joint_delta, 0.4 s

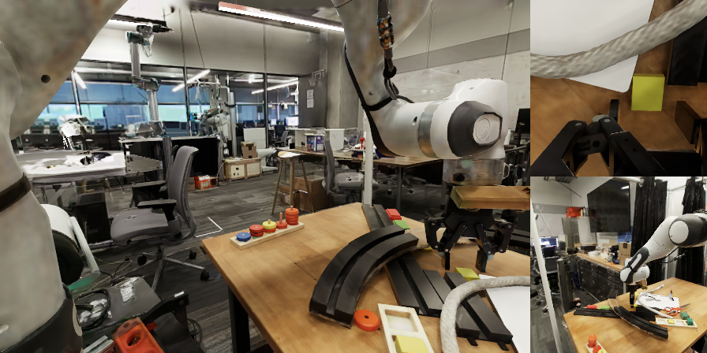R joints -13 43 -2 -96 0 139 -51, 653 -185 17, -1 -5 -100, -60 80 -3, 52. Camera 61 -295 305, 63 75 -21, 76 -65 -3

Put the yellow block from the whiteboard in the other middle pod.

R481504519508522500473501
